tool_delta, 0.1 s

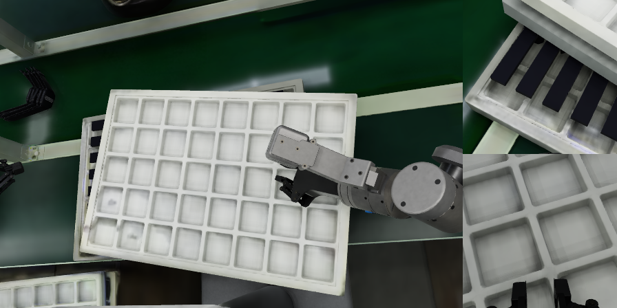R -74 610 137, -71 64 30, 37 -3 93, 19. L -597 598 175, 65 62 44, 56 -1 -83, 0. Camera 755, -25 93 27, 97 26 0

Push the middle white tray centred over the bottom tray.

R470502474495500505501 L499501501500500500500
